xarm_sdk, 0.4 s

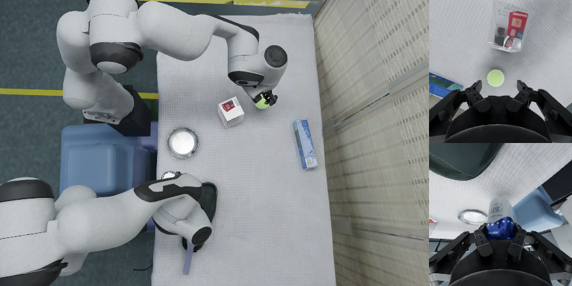R 252 -90 102, -40 56 -73, -83 -55 4, 63. L 602 246 133, 0 4 -100, -60 80 3, 84. Camera 426 -173 1243, 0 19 -98, 100 -1 -1
right.set_servo_cartesian([252.5, -89.9, 102.4, 176.9, 43.3, -58.5])
right.set_gripper_position(626)
left.set_servo_cartesian([602.3, 246.4, 132.5, 178.4, 1.5, -143.2])
left.set_gripper_position(844)

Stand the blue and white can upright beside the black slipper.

right.set_servo_cartesian([268.3, -77.1, 108.3, 180.0, 45.0, -56.6])
right.set_gripper_position(225)
left.set_servo_cartesian([628.0, 250.3, 78.2, 179.7, 0.0, -144.2])
